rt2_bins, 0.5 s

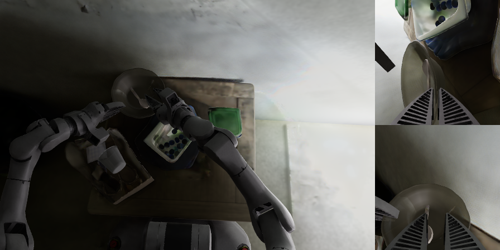R 654 121 208, 66 58 -48, 66 -75 1, 30. L 624 240 159, 63 -50 -60, -33 53 -78, 9. Camera 39 -41 1318, 41 2 -91, 5 -100 0

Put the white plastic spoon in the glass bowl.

0 120 75 147 128 128 128 191 130 124 123 118 131 174 255
